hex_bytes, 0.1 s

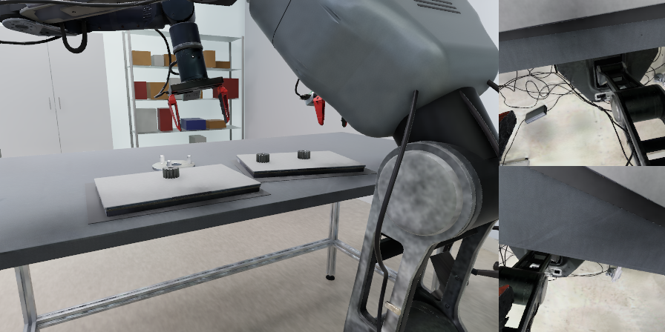R 235 87 922, 4 98 -18, 79 8 60, 93. L -96 67 692, 21 97 -13, 92 -15 35, 94. Camera 254, 0 23 97, 100 0 0

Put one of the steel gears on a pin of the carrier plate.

80080080080080080001F81981080D7DF810804000
